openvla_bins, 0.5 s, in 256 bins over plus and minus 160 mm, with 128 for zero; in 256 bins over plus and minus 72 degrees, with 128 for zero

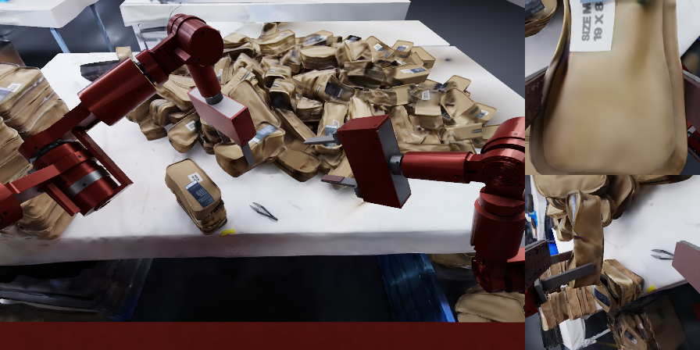R 127 -32 554, -56 -8 82, 45 80 39, 93. L -60 -57 642, 22 58 79, 67 49 -55, 80. Base. Head 0 49. Camera 653, 0 -66 -76

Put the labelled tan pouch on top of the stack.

128 128 128 128 128 128 255 120 132 119 127 113 113 109 128 128 128 128 128
